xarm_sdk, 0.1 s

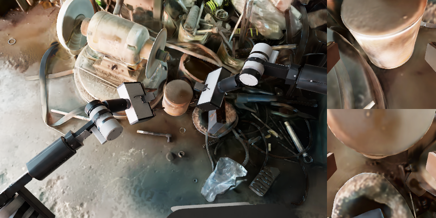R 592 15 165, 25 32 -91, 91 -40 10, 74. L 583 169 158, 38 -66 -65, -92 -34 -19, 74. Camera 222 201 950, 37 -6 -93, -5 -100 5
right.set_servo_cartesian([592.3, 15.1, 165.4, 173.5, -23.2, 68.6])
right.set_gripper_position(850)
left.set_servo_cartesian([583.1, 168.6, 158.3, -163.3, -47.6, -82.0])
left.set_gripper_position(850)

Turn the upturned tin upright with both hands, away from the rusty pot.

right.set_servo_cartesian([593.2, 15.5, 161.1, 173.5, -23.2, 68.5])
left.set_servo_cartesian([584.4, 166.8, 153.7, -163.3, -47.7, -82.0])
